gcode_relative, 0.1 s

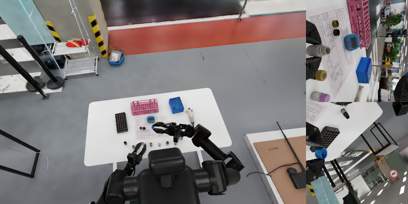R 413 23 227, 31 93 -21, 60 -1 80, 20. L 357 115 51, 84 -48 -25, -48 -87 5, 21. Camera -100 46 1366, 54 -3 -84, -10 -99 -3

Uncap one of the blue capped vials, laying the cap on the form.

T1 G91 G1 X6.3 Y1.8 Z-12.0 A0.2 B2.0 C-0.9 S7.3
T2 G91 G1 X0.2 Y2.0 Z-3.9 A0.9 B0.3 C2.5 S7.7
